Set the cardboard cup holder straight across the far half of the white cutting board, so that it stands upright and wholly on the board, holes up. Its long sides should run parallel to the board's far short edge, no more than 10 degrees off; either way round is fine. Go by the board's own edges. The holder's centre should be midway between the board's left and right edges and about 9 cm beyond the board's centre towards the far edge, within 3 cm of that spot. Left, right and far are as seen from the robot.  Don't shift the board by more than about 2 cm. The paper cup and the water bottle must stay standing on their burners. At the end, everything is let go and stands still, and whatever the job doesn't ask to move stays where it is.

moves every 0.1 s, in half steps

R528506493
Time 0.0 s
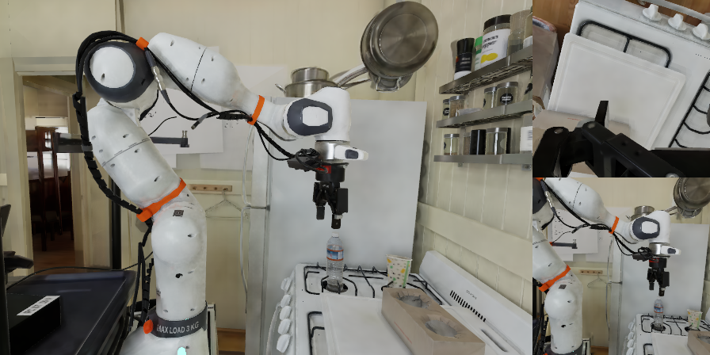C505 R542546420501600500477501597087e426464390

R556512483500504500500
R584518476
R602520467501506502500
R612522464499506503500
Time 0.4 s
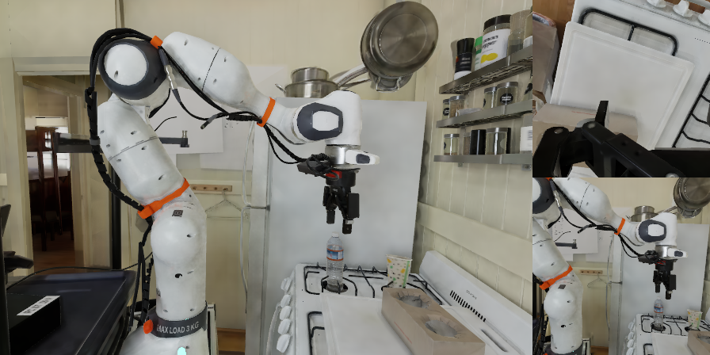C505 R550549418502600501481500598087e433462392

R588514471
R589516473
R591516472498502501500
R600518467497502499500
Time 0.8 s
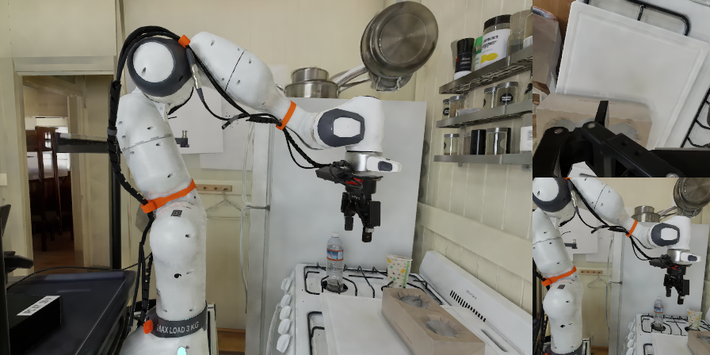C505 R561552415501600501484499599087e445460394

R580514471
R584518471498502501500
R588522471
R598526468498502501500
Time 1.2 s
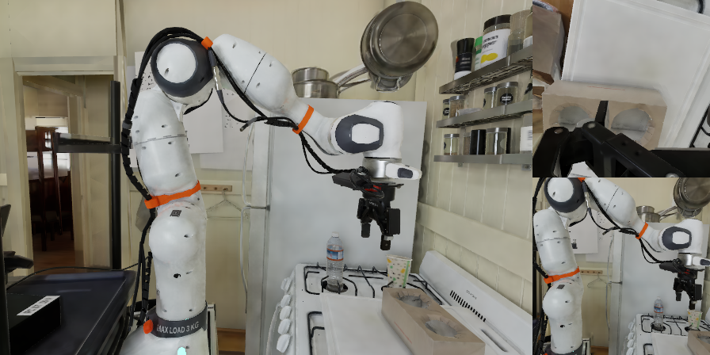C505 R572556412500600501486499599087e455460396

R580522473
R582528472498502501500
R585532473500502500500
R589536473500504500500
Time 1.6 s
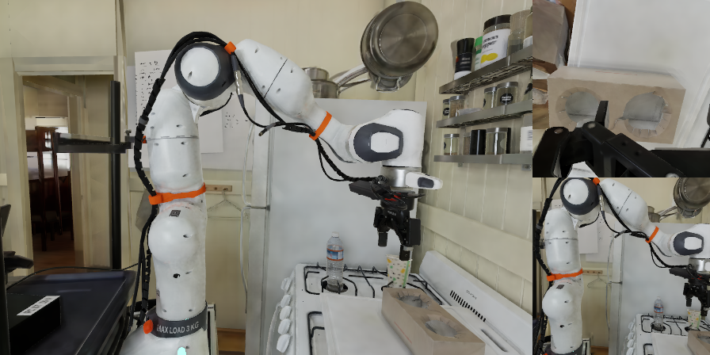C505 R582560408500600500488500599087e466461398

R576528477
R569530481
R560528485
R555526488502500499500
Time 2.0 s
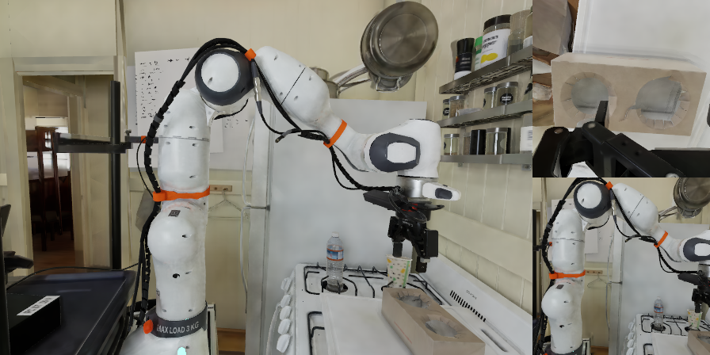C505 R590566405499600499490501599087e476463399

R548522489
R542518490504502498500
R537514493
R532510493
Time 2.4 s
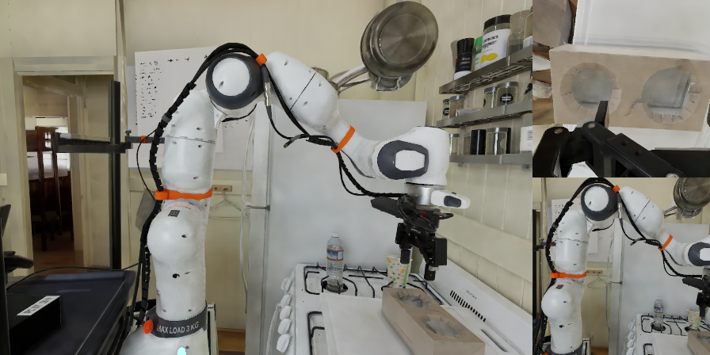C505 R594569404499600499491501600087e480464399

R528510493
R526510494
R526510494
R524508495
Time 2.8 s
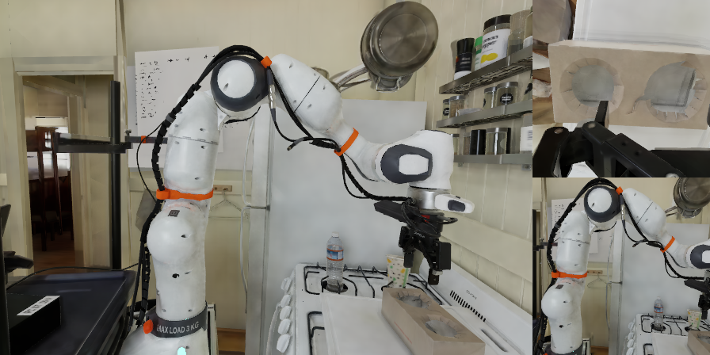C505 R596571404499600499492501600087e483465399

R521504496
R516500496
R514496497
R513496495
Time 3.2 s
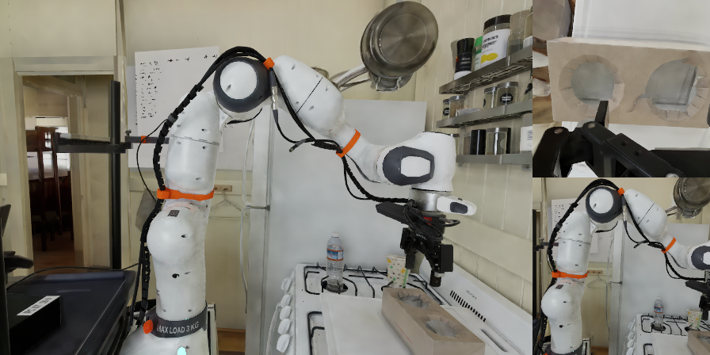C505 R597572404500600499491501600087e484466400

R512496496
R507498496
hold
hold
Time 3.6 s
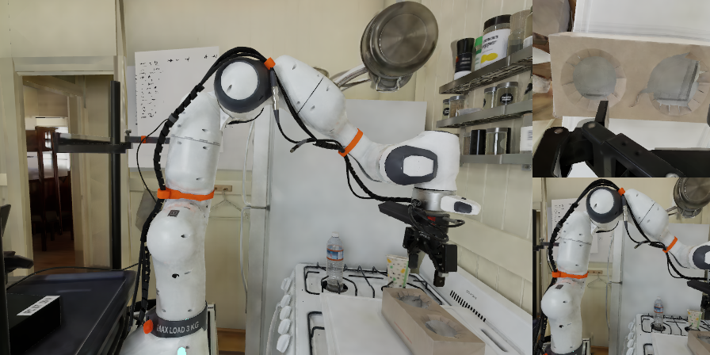C505 R598572403500600500491500600087e485466399

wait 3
R500530496500504500500
R500558491500508500500
R499566489498508501500
R495584487498508501500
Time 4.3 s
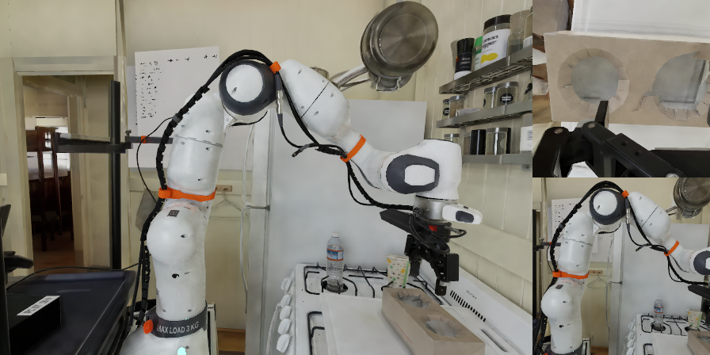C505 R599578402500600500492500600087e488467400

R493592490498510501500
R490582494500510500500
R489576496500508500500
R490570498500508500500
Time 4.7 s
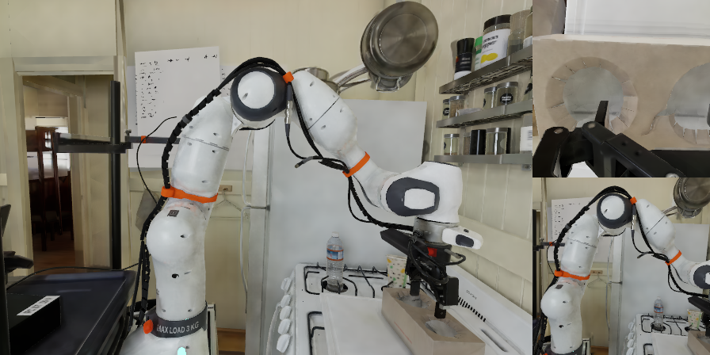C505 R599590401499600500494500600087e493470400

R489556501500506500474
R489544501500506500474
R489526501499504498460
R489512501499504498460
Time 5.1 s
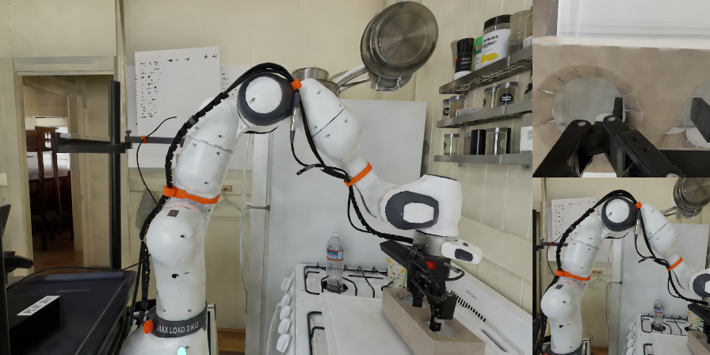C505 R600597401499600500495500600058e496472401

R487504502499504498460
R487500502500504500460
R486500503500504500460
R486500503500504500466
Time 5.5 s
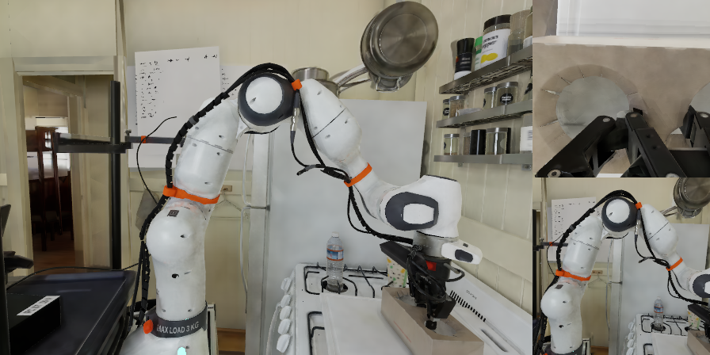C505 R600597401500600500495500600034e496472401

R486500503500504500467
R486500503500504500467
R487500502
R490500503
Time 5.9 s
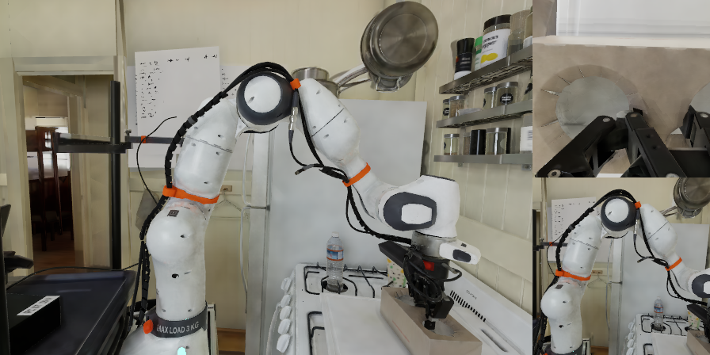C505 R599597401500600500496500600034e496472401

R493500504
R496500502
R498488501
R500476500
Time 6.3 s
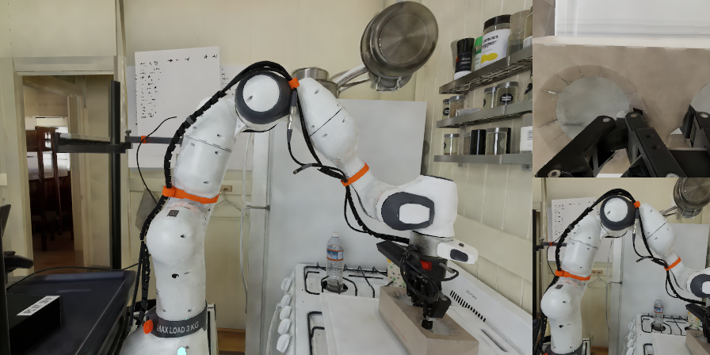C505 R598597401500600500497500600034e495471401

R502456499
R504438498
R503436496
R503440496
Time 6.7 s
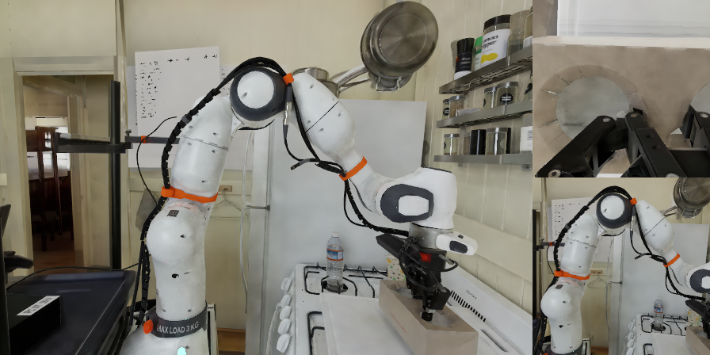C505 R598591402501600501497499600034e492470400

R504458494
R505472493
R505484493
R507488492
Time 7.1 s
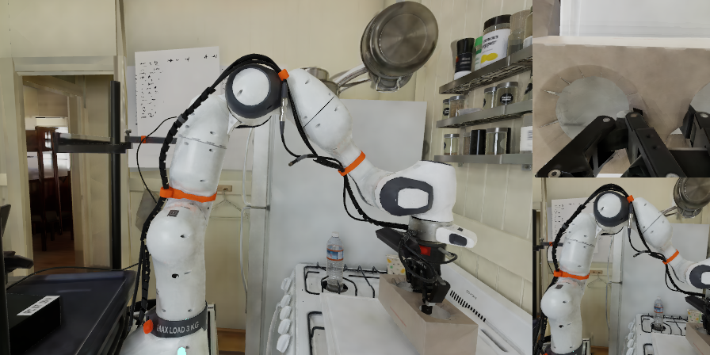C505 R597588402501600501497499600034e490469400

R507488492
R507488492
R508488494
R511490495
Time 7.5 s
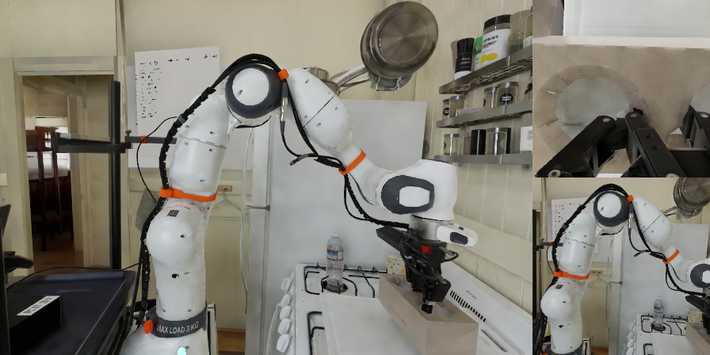C505 R597587402500600501496499600034e490469400

R509494495
R505500497
R504504498
R502506499
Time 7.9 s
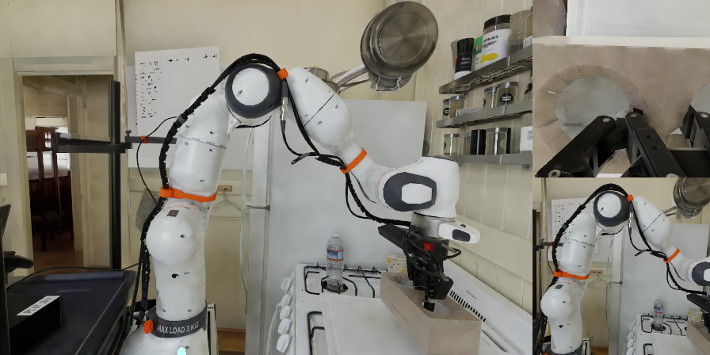C505 R598586401500600500496500600034e490469400

R502506499
R502506499
R502504499
hold
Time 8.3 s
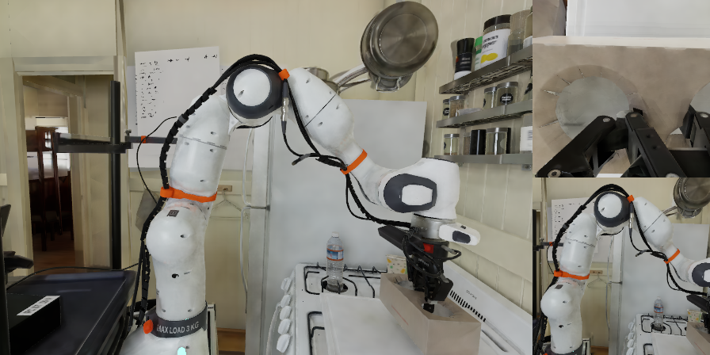C505 R598587401499600500496500600034e491469400

hold
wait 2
R530500510500504500490
R557502520500510500490
R564504524500510500490
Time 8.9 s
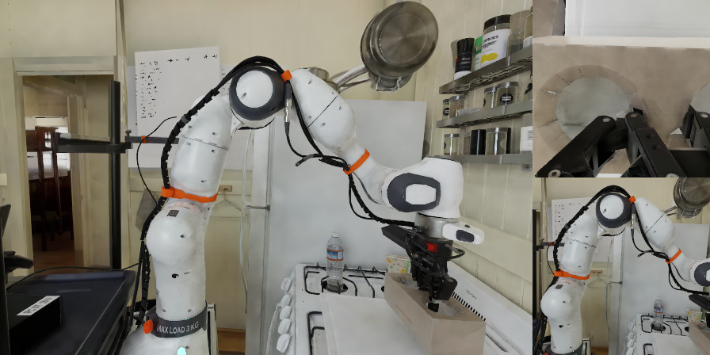C505 R602586402500600500499500600034e493470400

R577512533501512502490
R581518535501512502490
R582520537501514502490
R561518532502510504490
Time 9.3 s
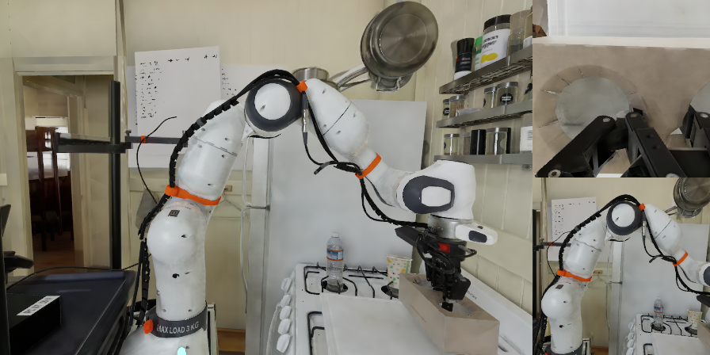C505 R612588405501600499505501600034e501475402

R550524528504508503490
R539526525504506503490
R534528523504506503490
R528526524505506502490
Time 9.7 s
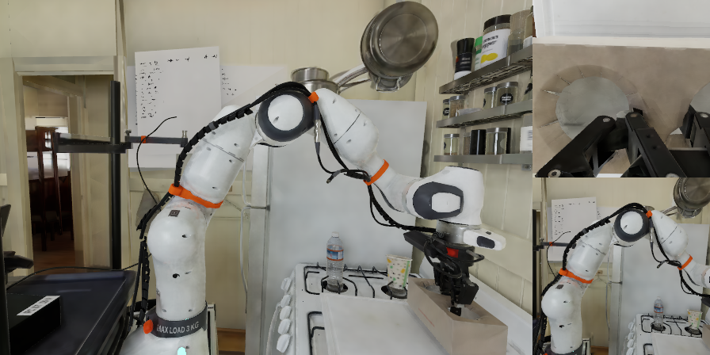C505 R618592406501600498507502600034e507480403

R521520523505506502490
R512518523505504502490
R505516520505502502490
R503516519505502502490
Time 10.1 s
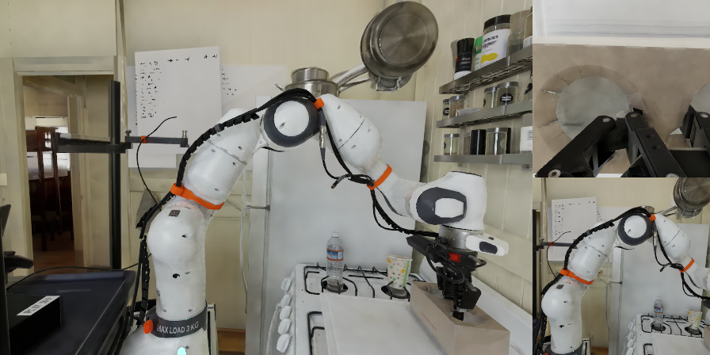C505 R620595407500600497509503600034e509483404

R500514518505502502490
R500514518507502501490
R500516518506502499490
R502512517506502499540
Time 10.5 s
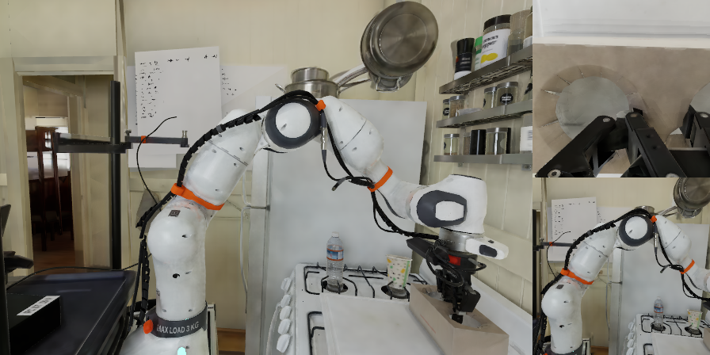C505 R620596407499600498509502600034e510483404

R502510517506500499540
R502510517506500499540
R505508518506500499531
R505506518505500497521
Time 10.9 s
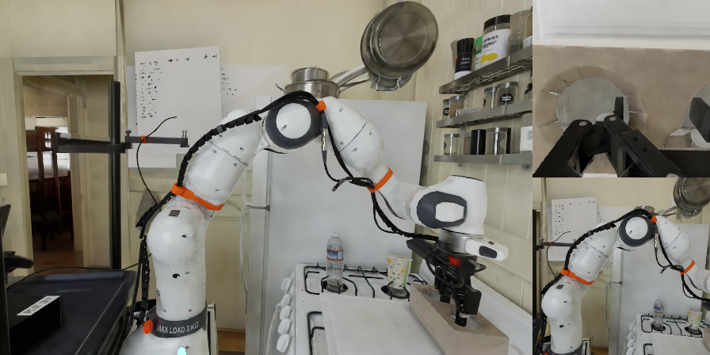C505 R620597407499600498509502600067e510484404

R505504518505500497512
R503504514
R502502508
R500502504
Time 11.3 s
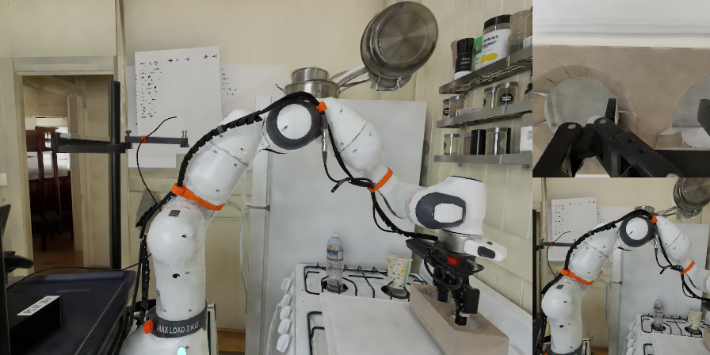C505 R620597409500600500510500600074e510484404

hold
hold
hold
hold
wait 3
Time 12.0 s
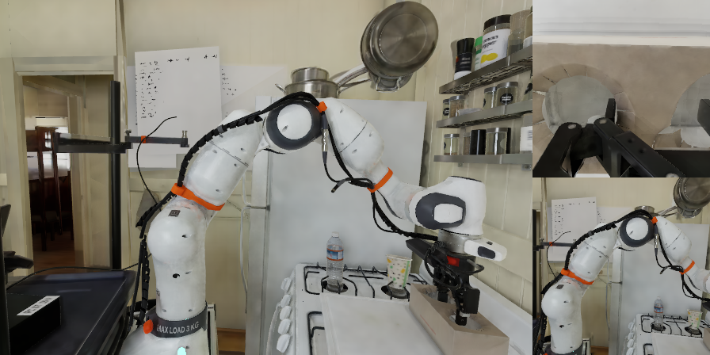C505 R621597409500600500509500600074e511484404

hold
hold
hold
hold
R499470498500500500513
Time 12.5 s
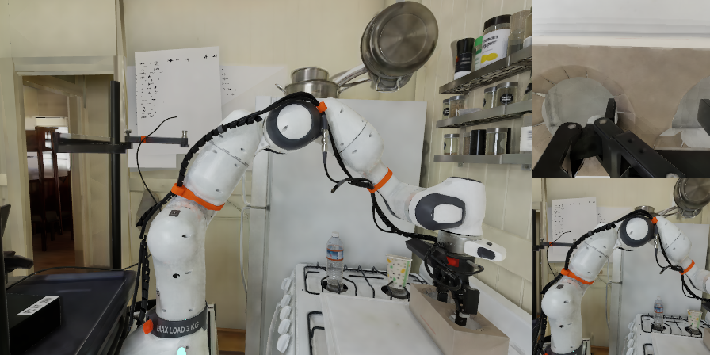C505 R620598409500600500509500600076e510484404

R499440498500500500513
R499396498500500500510
R495362498
R494352496
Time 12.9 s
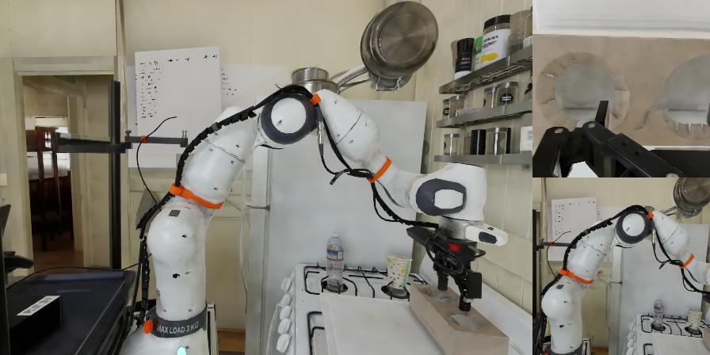C505 R621586410502600501509499600087e507481404

R492358493
R493404490498502505500
R494448488496502506500
R495484487496502506500
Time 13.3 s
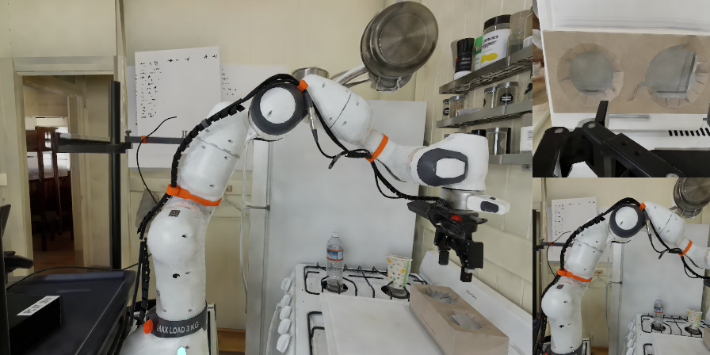C505 R621571410502600502508498600087e502476403

R498498487496502506500
R498500487496502506500
R498500487496502504500
R502498490
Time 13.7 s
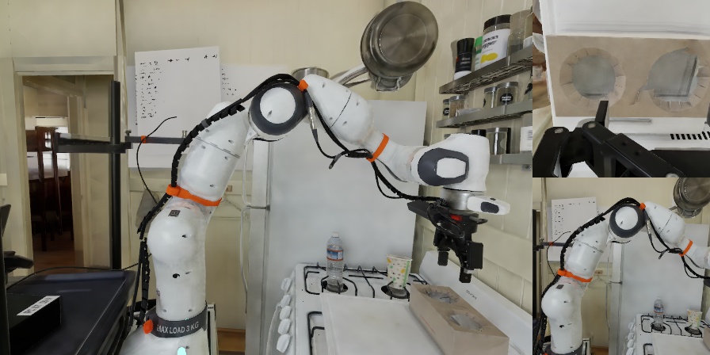C505 R620572410501600502509498600087e502477403

R505496493
R506498495
R505498497
hold
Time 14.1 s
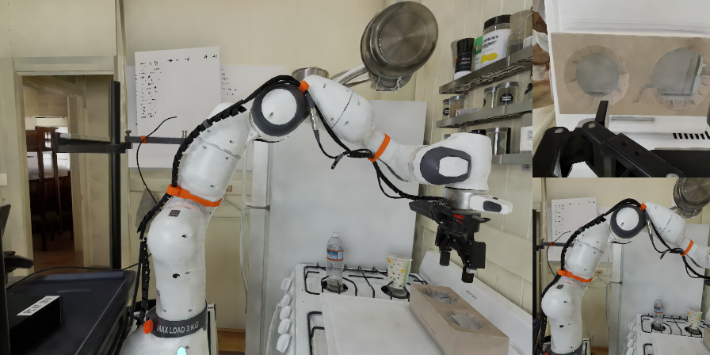C505 R620571409500600500508500600087e503477403

hold
hold
hold
hold
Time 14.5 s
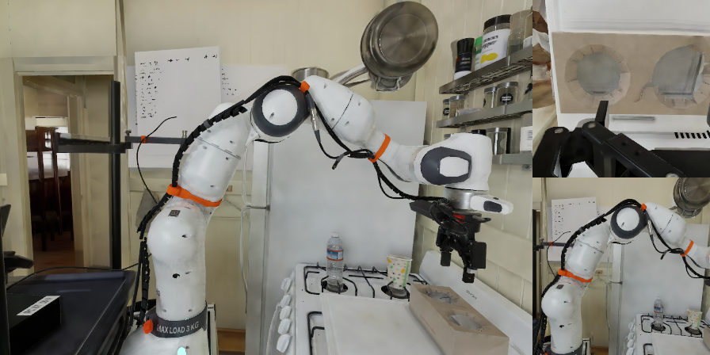C505 R621571409500600500509500600087e503477403

hold
hold
hold
hold
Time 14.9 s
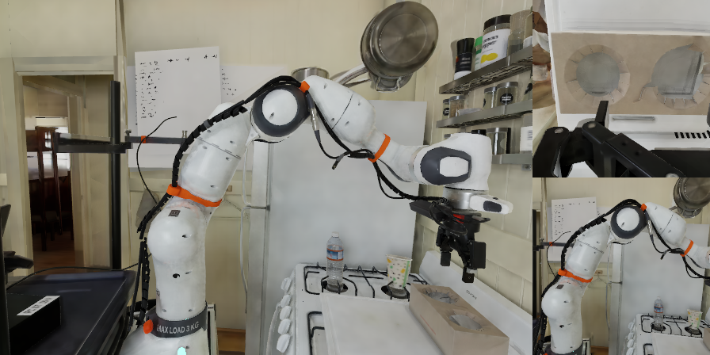C505 R621571409500600500509500600087e503477403

hold
hold
hold
hold
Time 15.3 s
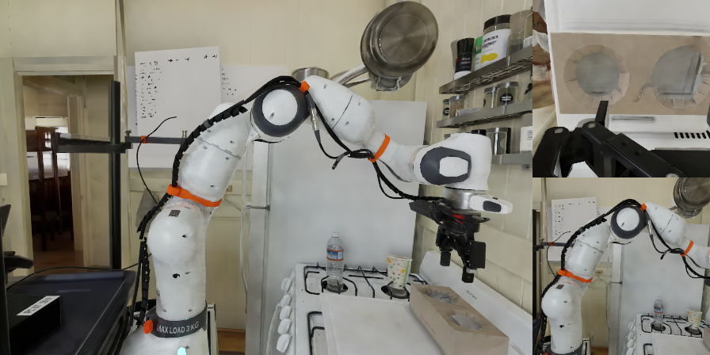C505 R621571409500600500509500600087e503477403

hold
hold
hold
hold
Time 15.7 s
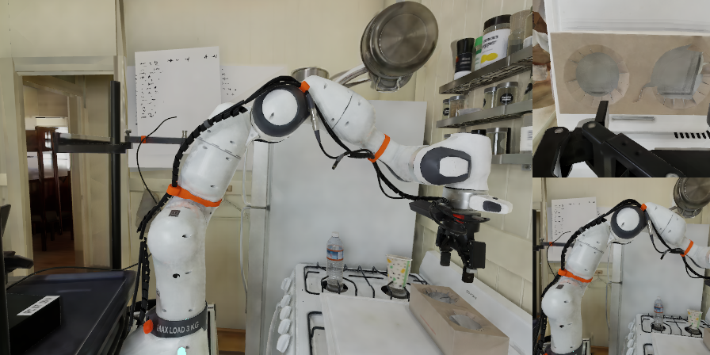C505 R621571409500600500509500600087e503477403

done
